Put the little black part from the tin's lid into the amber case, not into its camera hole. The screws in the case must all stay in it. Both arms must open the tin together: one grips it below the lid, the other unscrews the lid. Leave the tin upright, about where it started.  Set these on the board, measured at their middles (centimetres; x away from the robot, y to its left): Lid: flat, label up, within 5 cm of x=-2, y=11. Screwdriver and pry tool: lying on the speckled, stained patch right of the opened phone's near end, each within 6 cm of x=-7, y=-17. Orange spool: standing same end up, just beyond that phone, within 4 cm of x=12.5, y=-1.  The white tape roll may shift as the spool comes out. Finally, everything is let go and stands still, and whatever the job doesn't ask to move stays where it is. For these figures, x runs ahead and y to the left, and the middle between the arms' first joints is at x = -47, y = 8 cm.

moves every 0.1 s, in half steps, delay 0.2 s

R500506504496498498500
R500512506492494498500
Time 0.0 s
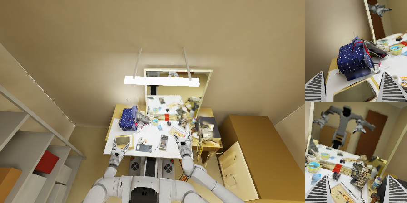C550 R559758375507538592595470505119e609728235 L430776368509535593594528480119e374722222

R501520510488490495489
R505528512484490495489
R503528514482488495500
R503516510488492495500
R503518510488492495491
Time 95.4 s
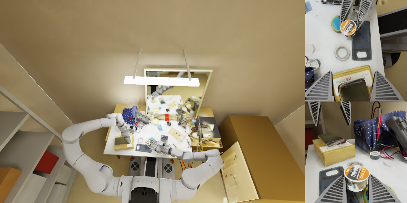C550 R484821378419535546549499587047e604733303 L447797381522597495484498401087e386665327

hold
hold
R531502542500512500500e502506492
R612506627500538500500e506516472
R696514682498558500500e511524453
R689526637496550498500e511520457
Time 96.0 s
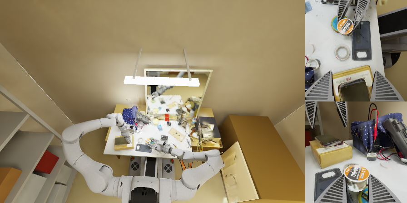C550 R492818391424533555558499581047e605734302 L447797381522597495484498401087e386665327

R601530550496524498500e507510476
R528520502496506498500
R506506500
R504504502
R504506502
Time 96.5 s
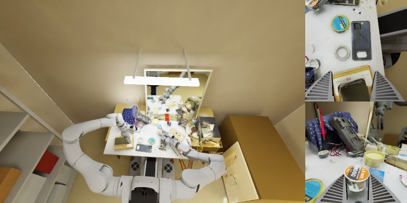C550 R514821408437534570574499567046e606736296 L447797381522597495484498401087e386665327

R504506502
R504504502
R502502500
R502502500
hold
hold
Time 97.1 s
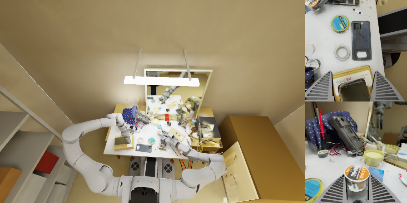C550 R515821408437535570574499567046e606736296 L447797381522597495484498401087e386665327

R500506500
R500510500
R500506500
R500504500
R498506500
R496508500
R496506500
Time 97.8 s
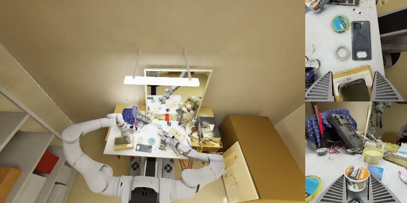C550 R515824408438536570574499567046e605737297 L447797381522597495484498401087e386665327

R498504500
R498504500
R498506500
R496506500
R496506500
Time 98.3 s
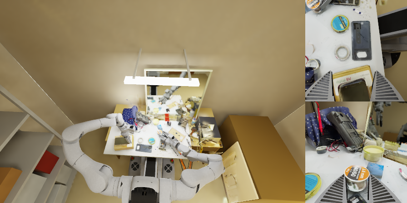C550 R516826408438536570574499567046e604739297 L447797381522597495484498401087e386665327

R496502500
R498502500
R498502500
hold
hold
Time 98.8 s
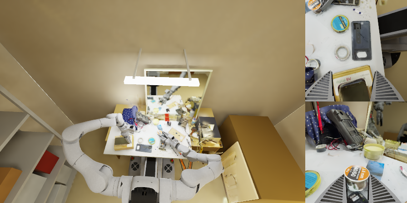C550 R515828408438535570574499567046e604740297 L447797381522597495484498401087e386665327

R498500498500500502523
R498500498500500502523
R498500500500500502514
hold
hold
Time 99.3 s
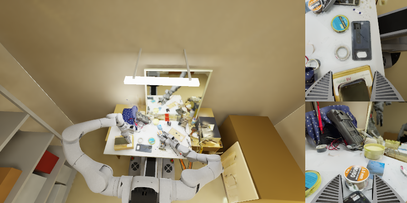C550 R515828408437535570574500567067e604740297 L447797381522597495484498401087e386665327

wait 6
R502498498
R502496496
R505490492
R509486489
R511482487
R511480485
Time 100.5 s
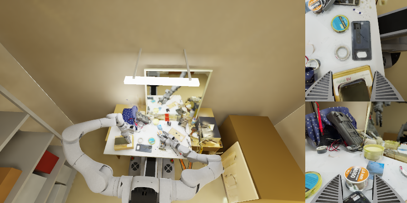C550 R516826407437534570575501566067e605739296 L447797381522597495484498401087e386665327

R513480487
R513480487
R511478485
R511478485
R511482489
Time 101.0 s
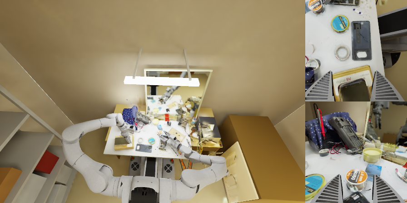C550 R519820403437534570575501567067e608735292 L447797381522597495484498401087e386665327

R511482489
R509480485
R511476485
R507486490
R505490492
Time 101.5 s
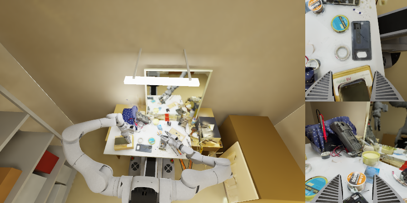C550 R522815401437534570575501566067e611731288 L447797381522597495484498401087e386665327

R503492490
R502494492
R500500494
R498502496
R498504496e500492508
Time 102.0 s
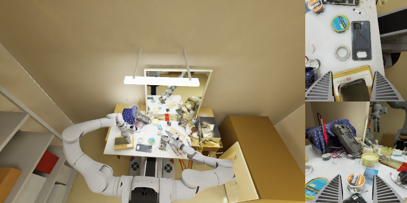C550 R523813400438534570575501566067e612729286 L447797381522597495484498401087e386665327

R498504496
R498490508
hold
R502504496
R500504496
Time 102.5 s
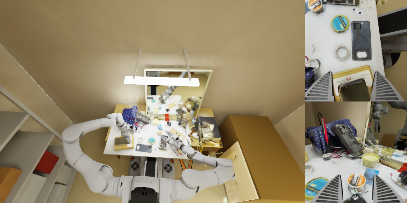C550 R522813400437534570575500567067e612729287 L447797381522597495484498401087e386665327

hold
hold
hold
hold
hold
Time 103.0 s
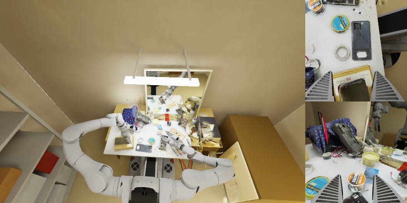C550 R523813400437535570575500567067e612728287 L447797381522597495484498401087e386665327

hold
hold
hold
hold
hold
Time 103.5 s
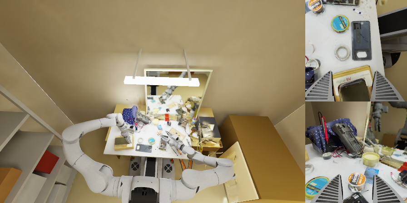C550 R522813400437535570574500567067e612728287 L447797381522597495484498401087e386665327

hold
hold
hold
hold
hold
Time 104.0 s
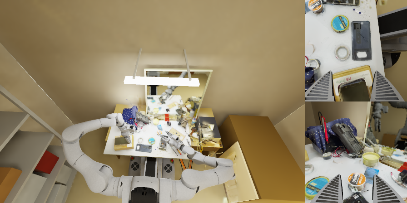C550 R522813400437535570574500567067e612728287 L447797381522597495484498401087e386665327

done
